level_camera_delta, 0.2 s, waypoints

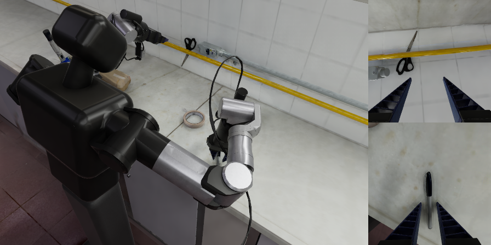R 133 887 728, -14 97 20, 97 17 -16, 35. L -109 690 1304, 46 57 68, -79 -8 61, 72. Camera 907, 0 69 72, 100 0 0

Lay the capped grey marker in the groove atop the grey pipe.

R499506500499501500474 L500500500500500500499
